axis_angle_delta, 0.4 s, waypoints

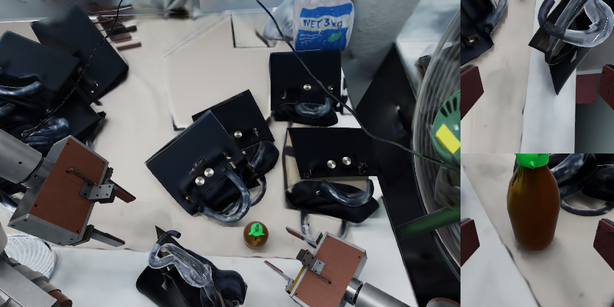R 375 -170 88, 51 72 -47, 82 -57 0, 84. L 403 146 241, -20 -45 -87, -96 -7 25, 84. Camera 292 -86 730, 45 6 -89, 3 -100 -5

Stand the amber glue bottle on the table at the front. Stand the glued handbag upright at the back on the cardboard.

right position: -0.1 -0.3 0.0; rotation: -0.21 0.61 -0.77 0.3
left position: -2.6 -6.7 2.6; rotation: -0.22 -0.11 -0.97 28.1
